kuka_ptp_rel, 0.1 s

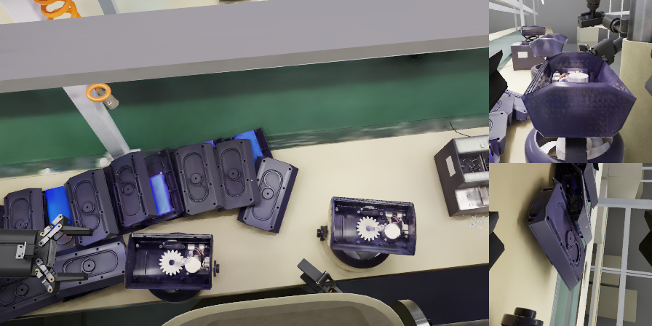R joints -97 55 -6 -112 -92 56 5, 188 -106 91, 75 63 -22, 17 15 97, 73. L joints -86 -29 137 -74 22 -93 -38, 246 330 227, -12 -99 8, -99 12 -1, 76. Camera 60 37 1232, 32 -3 -95, -10 -99 0

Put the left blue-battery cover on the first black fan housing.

R: PTP_REL {A1 2.50, A2 3.30, A3 0.46, A4 0.39, A5 5.67, A6 -0.49, A7 -4.87}
R: GRIP(63.1)
L: GRIP(77.6)
